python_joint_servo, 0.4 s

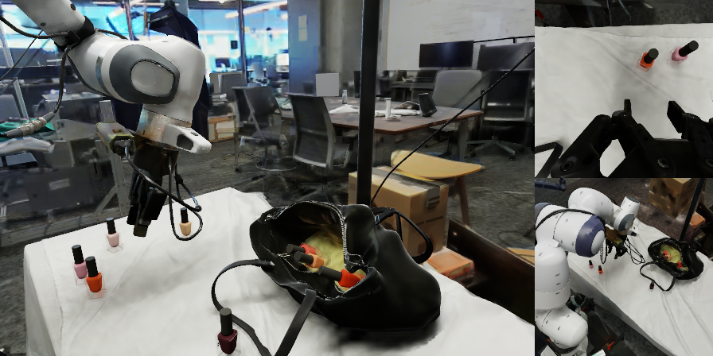R joints 15 18 4 -119 10 117 14, 453 198 129, -37 5 -93, 4 100 4, 51. Camera 319 -477 421, 51 80 -31, 84 -55 -4
arm.servo_j([0.270, 0.317, 0.065, -2.070, 0.175, 2.043, 0.240])
arm.gripper.move(0.051)

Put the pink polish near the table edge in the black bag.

arm.servo_j([0.310, 0.440, 0.107, -1.946, 0.241, 1.875, 0.357])
arm.gripper.move(0.050)
